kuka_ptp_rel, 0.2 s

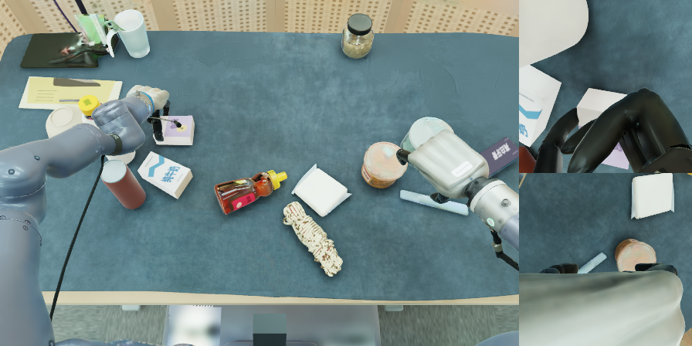R joints 51 -53 -22 -117 -74 71 -32, 357 -259 190, 9 13 -99, 76 64 15, 69, tips -16 82 132, -24 141 143, -35 75 101, -46 77 80, -64 76 77. L joints -59 -97 -39 -39 -42 23 126, 539 285 30, -22 -18 -96, 97 6 -24, 60, tips 4 84 132, 17 136 147, 28 73 101, 37 82 77, 52 86 66. Camera 16 -3 872, 44 5 -90, 6 -100 -2

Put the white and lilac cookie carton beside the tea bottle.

R: PTP_REL {A1 1.41, A2 0.57, A3 -1.35, A4 0.34, A5 -6.31, A6 -0.17, A7 -1.91}
R: GRIP(76.4)
L: PTP_REL {A1 -0.13, A2 0.03, A3 -0.03, A4 0.13, A5 -0.10, A6 0.04, A7 0.05}
L: GRIP(15.7)
